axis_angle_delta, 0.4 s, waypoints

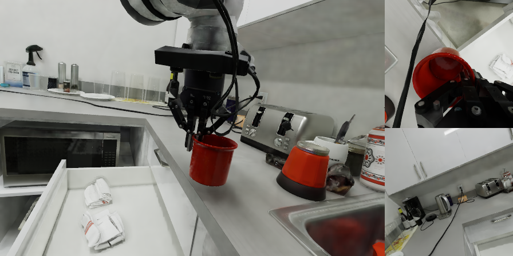R 483 -288 99, 0 0 -100, -9 100 0, 9. Camera 128 -400 222, 92 31 -23, 35 -92 16

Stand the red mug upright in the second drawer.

position: 6.8 13.0 -0.3; rotation: 0.01 -0.01 1.00 12.9; gripper: 0.0
